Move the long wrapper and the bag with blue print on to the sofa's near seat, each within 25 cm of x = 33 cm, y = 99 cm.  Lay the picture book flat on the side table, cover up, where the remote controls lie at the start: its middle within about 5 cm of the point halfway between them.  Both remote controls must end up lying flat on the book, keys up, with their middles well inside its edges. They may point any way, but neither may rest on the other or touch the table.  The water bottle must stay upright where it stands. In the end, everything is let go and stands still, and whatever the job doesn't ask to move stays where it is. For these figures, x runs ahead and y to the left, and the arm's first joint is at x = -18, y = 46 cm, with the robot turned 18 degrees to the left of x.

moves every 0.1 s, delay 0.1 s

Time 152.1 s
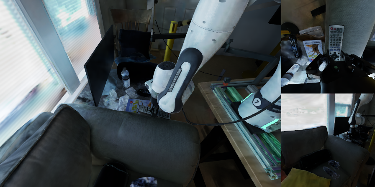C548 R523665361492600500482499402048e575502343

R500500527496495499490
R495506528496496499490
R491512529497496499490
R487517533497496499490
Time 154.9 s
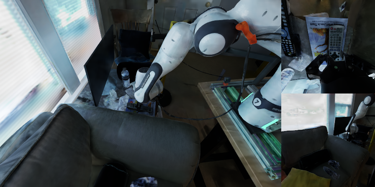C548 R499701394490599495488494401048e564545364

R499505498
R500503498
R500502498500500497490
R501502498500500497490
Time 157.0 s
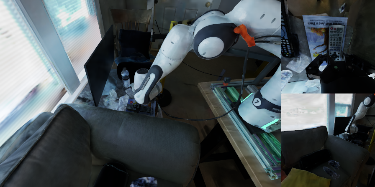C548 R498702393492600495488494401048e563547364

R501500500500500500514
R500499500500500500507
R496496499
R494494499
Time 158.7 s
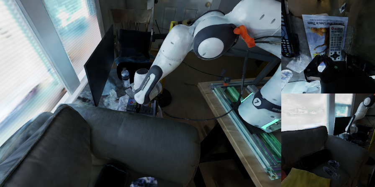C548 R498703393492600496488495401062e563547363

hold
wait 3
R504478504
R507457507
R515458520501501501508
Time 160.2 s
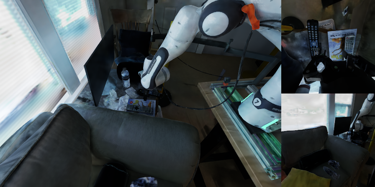C548 R514691416492600498478497402070e570534376

R512505531503500504500
R509505527503500504500
R507506524504499504500
R505506522504499504500
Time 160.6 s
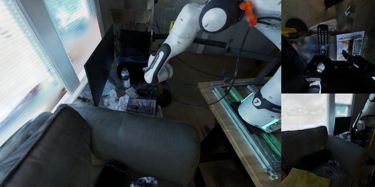C548 R519691425490599500476497403070e574534381

R505507520504499503500
R504508519504499503500
R502508517504499503500
R502508516503498503500
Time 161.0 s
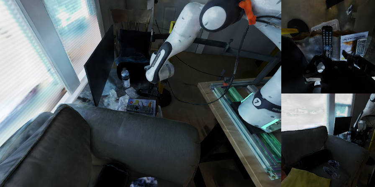C548 R522691429489599500474498403070e575534384

R501508515503498503500
R501508516503498503500
R501508516504498503500
R499508514504498502500
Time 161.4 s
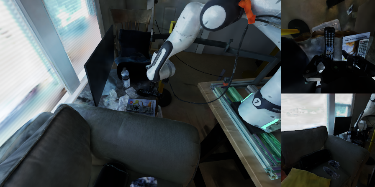C548 R523691431489599500474497404070e576535385

R497509511504498502500
R496508509503498502500
R496508509503498502500
R495508509504498502500
R495508509504498502500
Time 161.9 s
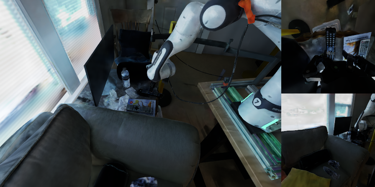C548 R524692432488599501474498404070e576535385

R496508508503498502500
R496507506502498502500
R496504505
R497502503
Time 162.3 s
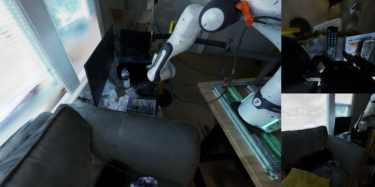C548 R523694433487599503475500403070e576537386

R498500502
hold
hold
hold
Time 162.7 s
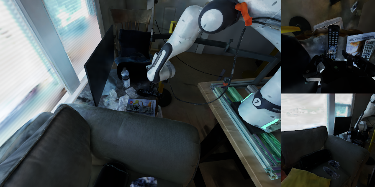C548 R522694434486599504476500403070e577538386

R501499498
R501499499
R502499499
R502499499
R502499499
R501499499
R501499499
R501499499
R501499499
R501499499
R501499499
R500509501
R498517503
R498518504
R495522506
R493523507
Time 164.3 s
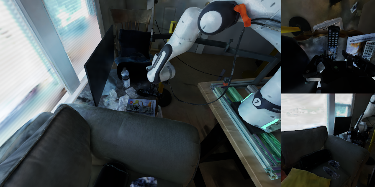C548 R523697433487599503476500403070e576540387

R492522507
R493518506
R493516506
R493515505
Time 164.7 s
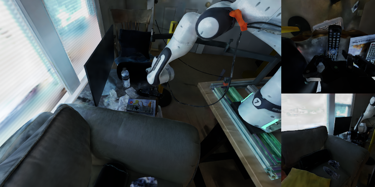C548 R522701434487599503476500403070e576545387

R493514505
R493515505
R493515504
R494514504
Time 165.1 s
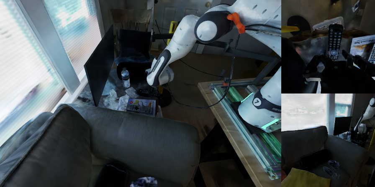C548 R522703434486599503476500403070e576547387

R494511504
R494508504
R494506503
R495505503
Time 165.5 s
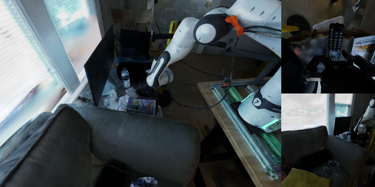C548 R521705435486599504476500403070e576549387

R496505502
R497505502
R498504501
R499503501
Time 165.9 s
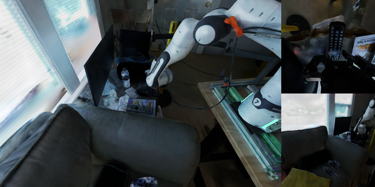C548 R521706435486599503476500403070e576550387

hold
hold
hold
hold
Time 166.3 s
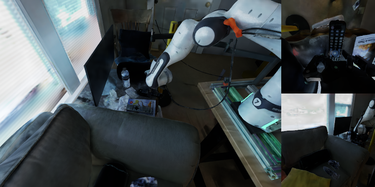C548 R520707435486599503475500403070e576551387

hold
hold
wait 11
R501499499500501499460
R500499499500501500460
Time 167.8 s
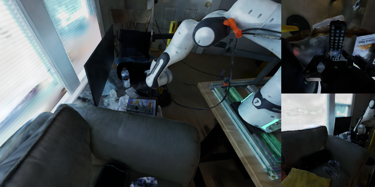C548 R520707435486599504475500403067e576551387

R500499499500500500460
R500499499500500500460
R500499500500500500460
R501499500500500500460
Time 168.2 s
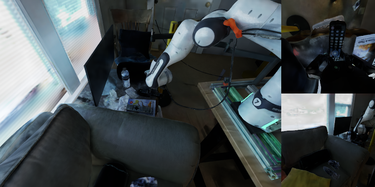C548 R520707435487599504475500403048e576551387

R501499500500500500460
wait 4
R501482498
R501466495
R492466483500498500490
